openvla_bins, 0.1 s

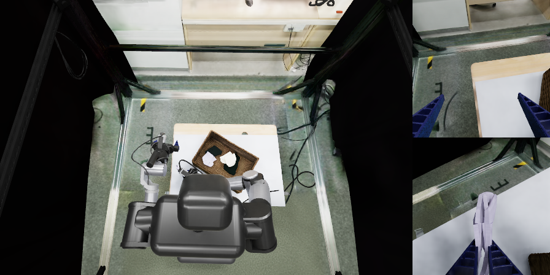R -157 235 1334, -65 -17 74, 51 -82 27, 14. L -239 16 1258, 13 -57 81, 99 15 -5, 103. Camera 1432, -1 -31 -95

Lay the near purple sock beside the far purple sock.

125 129 133 128 128 128 0 128 128 128 128 128 128 255
